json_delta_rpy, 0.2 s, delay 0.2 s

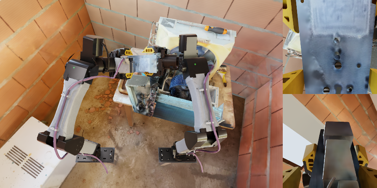R 321 -39 421, 23 93 -27, -73 -2 -68, 65. L 321 24 403, 43 -76 -48, -76 -2 -65, 70. Camera -100 -20 916, 47 -1 -88, 0 -100 1

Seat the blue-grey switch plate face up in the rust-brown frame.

{"right": {"position": {"x": -0.3, "y": -3.1, "z": -0.1}, "rotation": {"roll": 0.2, "pitch": 0.1, "yaw": 0.1}, "grip": 0.71}, "left": {"position": {"x": 31.0, "y": 32.8, "z": -20.8}, "rotation": {"roll": 0.3, "pitch": 8.7, "yaw": 11.2}, "grip": 0.31}}
